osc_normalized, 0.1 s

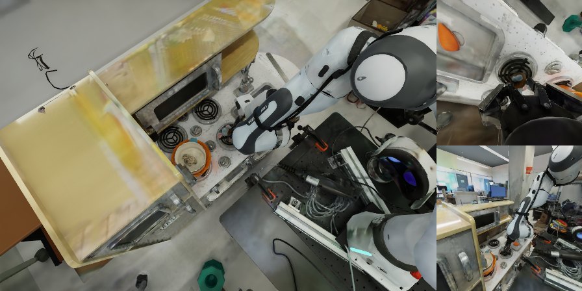R 557 54 48, 23 22 -95, -54 84 6, 45. Camera 306 333 973, 25 -20 -95, -63 -78 0

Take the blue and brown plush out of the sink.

[0.003, -0.002, -0.001, 0.000, 0.000, 0.000, 0.73]
